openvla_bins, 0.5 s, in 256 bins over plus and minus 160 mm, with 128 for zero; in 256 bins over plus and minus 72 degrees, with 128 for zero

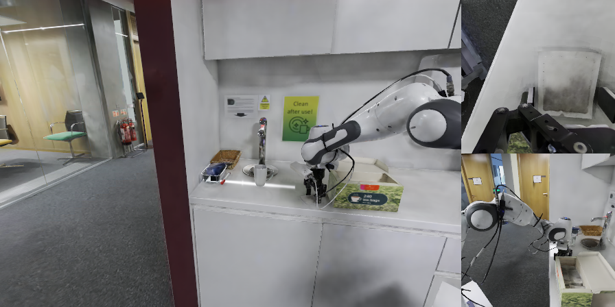R 382 210 1032, 2 95 31, -24 -30 92, 76. Camera 535, -2 -95 -31

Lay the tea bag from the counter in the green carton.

128 128 128 128 128 128 223
